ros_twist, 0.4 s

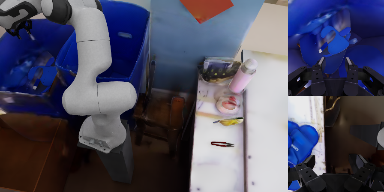R 325 -245 297, -2 1 -100, -100 -1 2, 85. L -598 683 139, -14 11 -98, 65 76 -1, 42. Camera 226 -124 1009, -9 52 -85, 98 18 0

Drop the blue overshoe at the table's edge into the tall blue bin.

right_twist: {linear: {x: 0.000, y: 0.000, z: 0.000}, angular: {x: 0.00, y: 0.00, z: 0.00}}
right_gripper: {position: 0.085}
left_twist: {linear: {x: 0.071, y: -0.051, z: 0.162}, angular: {x: 0.00, y: 0.00, z: 0.00}}
left_gripper: {position: 0.042}
